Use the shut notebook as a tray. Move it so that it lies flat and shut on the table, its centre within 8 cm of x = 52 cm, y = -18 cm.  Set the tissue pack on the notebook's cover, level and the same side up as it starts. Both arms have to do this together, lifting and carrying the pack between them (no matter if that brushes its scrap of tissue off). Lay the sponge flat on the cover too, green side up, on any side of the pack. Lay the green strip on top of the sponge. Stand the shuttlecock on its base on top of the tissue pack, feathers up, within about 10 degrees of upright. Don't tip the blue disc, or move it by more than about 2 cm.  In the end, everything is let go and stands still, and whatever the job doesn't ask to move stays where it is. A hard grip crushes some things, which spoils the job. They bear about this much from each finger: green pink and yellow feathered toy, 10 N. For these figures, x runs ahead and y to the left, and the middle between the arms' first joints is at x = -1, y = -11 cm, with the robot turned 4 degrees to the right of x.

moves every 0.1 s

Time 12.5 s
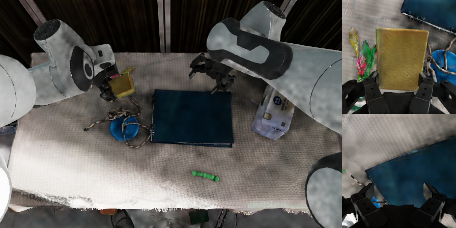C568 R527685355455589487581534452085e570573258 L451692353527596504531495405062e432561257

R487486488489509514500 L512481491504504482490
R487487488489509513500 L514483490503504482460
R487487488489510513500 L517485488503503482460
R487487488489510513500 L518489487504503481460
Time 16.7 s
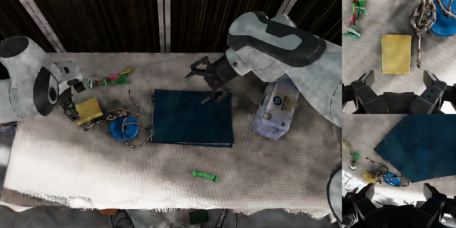C568 R520679346432570478561537430085e576573257 L420690335503600501547499412085e429554244

L494501499500499503500
L494501498500499503500
L496501499
hold
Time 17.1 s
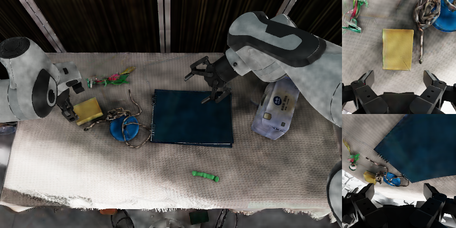C568 R520679346432570478561537430085e576573257 L417691335500600500548500412085e429554244

hold
hold
hold
hold
hold
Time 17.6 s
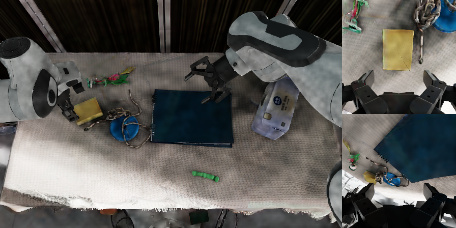C568 R520679346432570478561537430085e576573257 L418691335500600500548501412085e429555245

hold
L501504501
L502508502500501500500
L503517504
L503523506500502500500
L502524505
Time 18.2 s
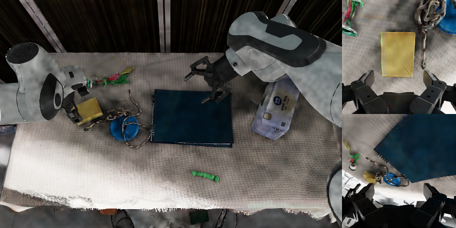C568 R520679346432570478561537430085e576573257 L419698336500600500546500411085e429557249

L500520503
L499514502500501501500
L500510502
L501509502
